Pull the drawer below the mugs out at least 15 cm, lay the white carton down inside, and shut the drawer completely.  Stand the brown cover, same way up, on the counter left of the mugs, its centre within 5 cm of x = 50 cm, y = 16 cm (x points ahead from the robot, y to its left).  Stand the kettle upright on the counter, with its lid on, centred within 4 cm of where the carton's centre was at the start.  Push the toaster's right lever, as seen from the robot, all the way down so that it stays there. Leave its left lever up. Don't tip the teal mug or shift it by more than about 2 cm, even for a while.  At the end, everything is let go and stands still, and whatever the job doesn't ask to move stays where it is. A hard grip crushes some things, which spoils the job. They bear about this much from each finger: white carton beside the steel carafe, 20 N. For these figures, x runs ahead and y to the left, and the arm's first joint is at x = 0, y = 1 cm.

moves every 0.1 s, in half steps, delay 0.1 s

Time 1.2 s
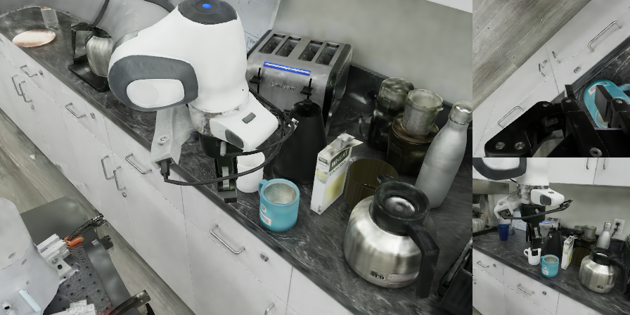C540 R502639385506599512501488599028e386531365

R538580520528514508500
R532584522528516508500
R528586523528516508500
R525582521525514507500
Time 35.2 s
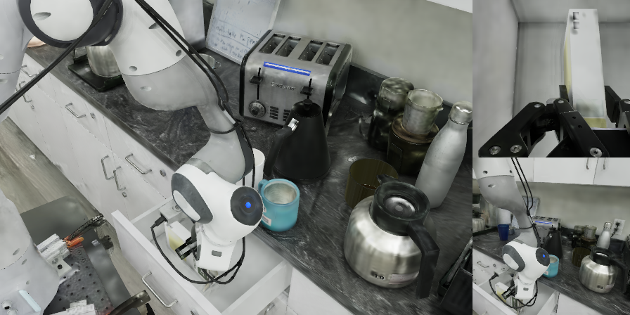C540 R476713415463583540574500568040e446553396

hold
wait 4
R497470497
R494442494
R490406488
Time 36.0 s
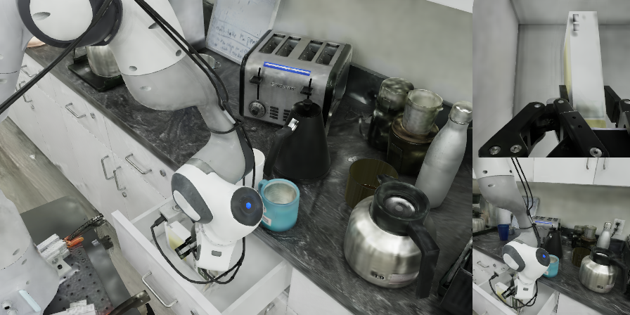C540 R476712415462583541574500568040e445552396

R482378483
R475372466498496494500
R473374452499492490500
R473404433503486484500
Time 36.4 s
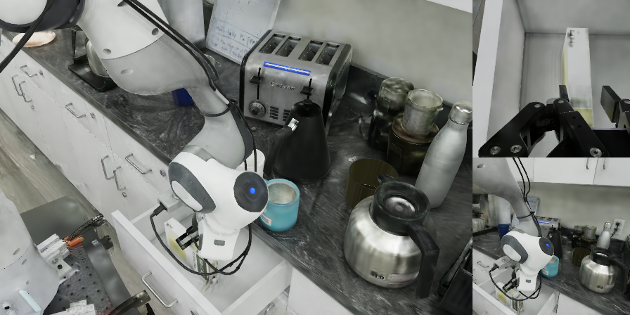C540 R478698411463583542572497569040e437544390

R478430421504482480500
R479458431505482482500
R485478423506478479460
R491488417507476475460
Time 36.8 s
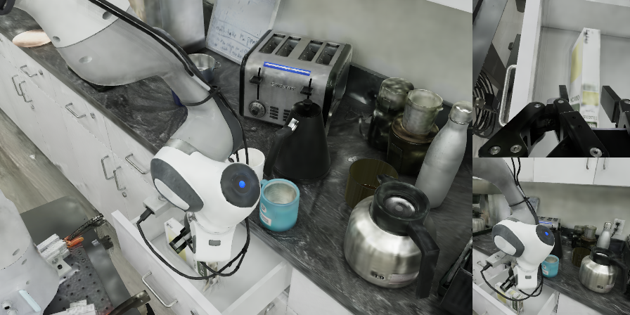C540 R477688401468585542566488574039e426537381

R495494416505476475464
R499496408504474474474
R502496405506472471485
R504496411506474471495
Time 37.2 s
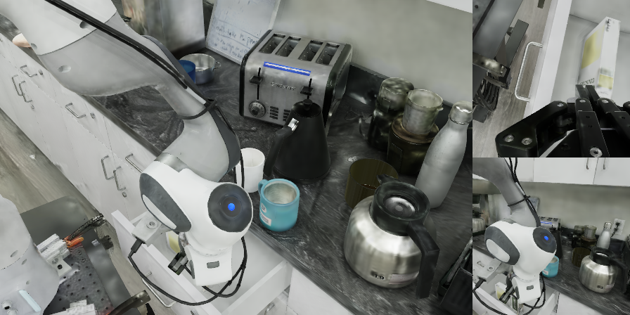C540 R477687389473586543555477580003e424536377

R505496408505474469500
R504496405503472470500
R502496413502474472500
R504502413505472469500
